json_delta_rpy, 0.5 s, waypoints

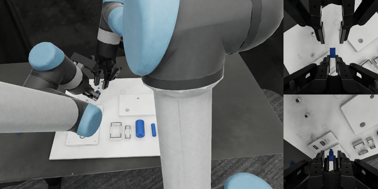R 491 59 132, -32 28 -90, -65 -76 0, 29. L 451 92 108, 32 -27 -91, -66 -76 0, 11. Camera -130 2 726, 67 -10 -74, -15 -99 0

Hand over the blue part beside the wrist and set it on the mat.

{"right": {"position": {"x": 5.6, "y": -5.4, "z": 17.9}, "rotation": {"roll": 0.0, "pitch": -0.4, "yaw": -0.3}}, "left": {"position": {"x": -0.1, "y": 0.5, "z": -1.0}, "rotation": {"roll": -0.5, "pitch": 0.1, "yaw": 0.0}, "grip": 0.00}}
